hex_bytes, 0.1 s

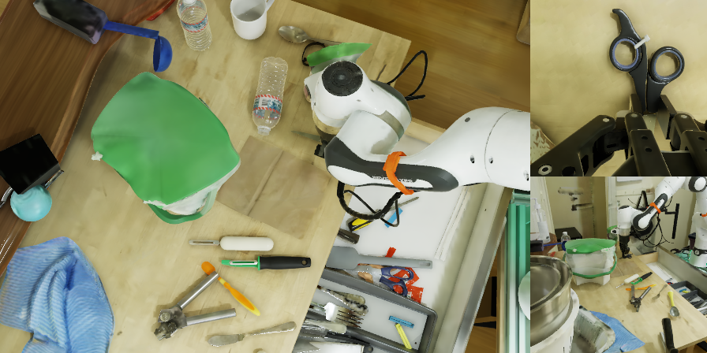R 127 1297 423, 3 100 0, -40 1 -92, 21. Camera 1310, -1 97 25, 100 1 0

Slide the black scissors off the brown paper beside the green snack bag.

80080080080080080096B
